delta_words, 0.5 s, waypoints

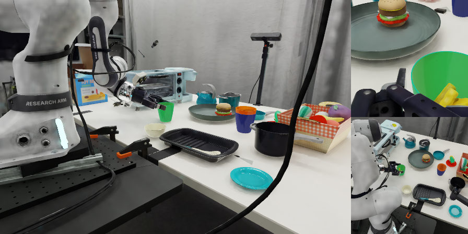R -35 227 964, 94 32 -11, -12 0 -99, 88. Camera 296, 0 28 96, 100 0 0

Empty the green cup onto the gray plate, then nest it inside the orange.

R right 0 tipaway 0 close 40
